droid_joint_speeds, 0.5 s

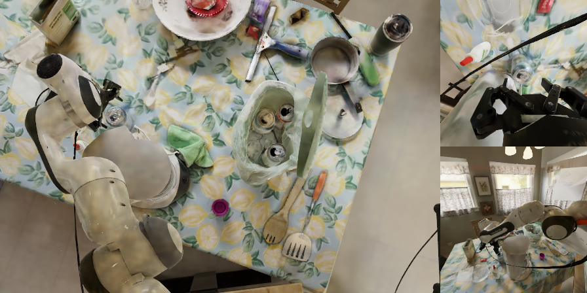R joints 24 61 -8 -56 -3 105 145, 699 209 144, -14 -21 -97, 83 -56 0, 88. Camera 367 -67 1544, 14 -2 -99, -10 -99 1

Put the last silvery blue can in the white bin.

[0.00, 0.10, -0.01, 0.04, 0.01, 0.06, 0.01, 0.03]
